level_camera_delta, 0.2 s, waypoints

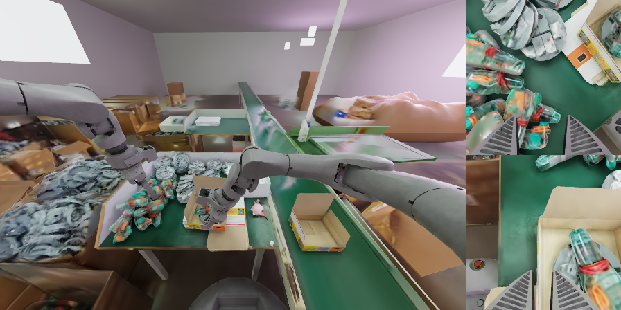R -116 575 344, -43 90 12, 9 -9 99, 21. L -367 461 411, 5 99 11, 77 3 -64, 58. Base. Camera 653, 0 54 84, 100 0 0

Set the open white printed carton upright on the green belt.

R498511494499500500499 L500500500500500500502 B500500500
